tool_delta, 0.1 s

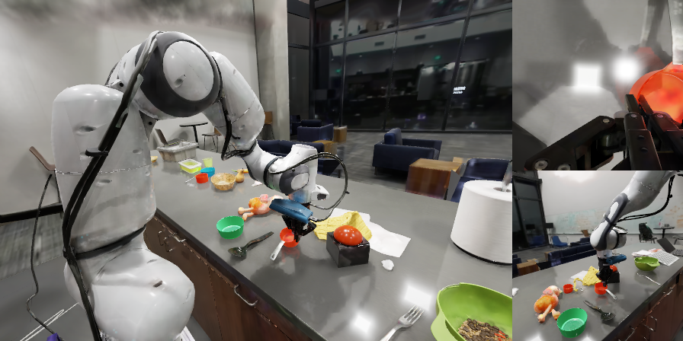R 111 490 623, -8 100 3, -76 -7 65, 5. Camera 543, -3 33 94, 100 8 0

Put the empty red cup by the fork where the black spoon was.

R501504512498498498495
